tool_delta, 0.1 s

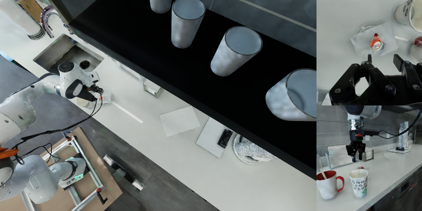R -445 843 367, -2 100 5, -95 -4 31, 53. Camera 982, 0 95 30, 100 0 0

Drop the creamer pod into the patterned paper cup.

R505491495504504503499
